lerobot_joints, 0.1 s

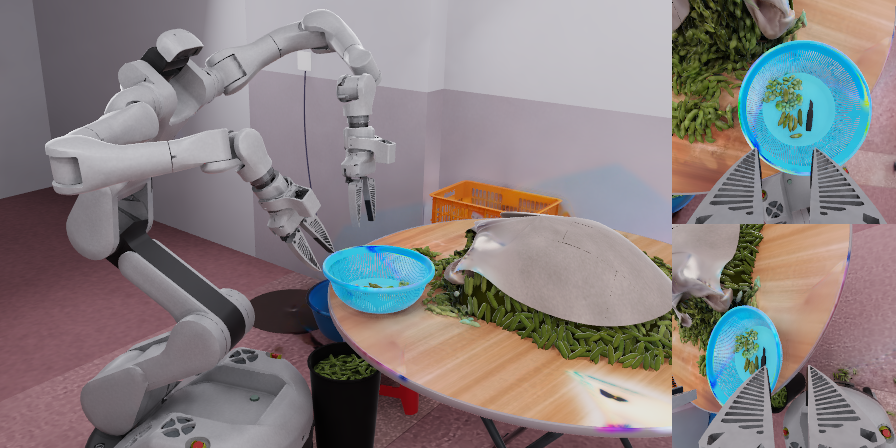R joints -31 -86 -17 -128 166 -29 -56, 465 -170 183, 37 40 -84, -21 -84 -50, 50. L joints -74 40 129 -103 -172 43 49, 477 100 187, 10 -12 -99, -21 -97 10, 69. Camera 1030 -1601 825, -33 88 -34, 94 35 0
{"right_j1.pos": -31.0, "right_j2.pos": -86.4, "right_j3.pos": -17.0, "right_j4.pos": -128.1, "right_j5.pos": 165.6, "right_j6.pos": -29.1, "right_j7.pos": -56.0, "right_grip.pos": 41, "left_j1.pos": -74.1, "left_j2.pos": 39.8, "left_j3.pos": 128.5, "left_j4.pos": -103.4, "left_j5.pos": -171.9, "left_j6.pos": 43.2, "left_j7.pos": 49.3, "left_grip.pos": 57}

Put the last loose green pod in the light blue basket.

{"done": true}
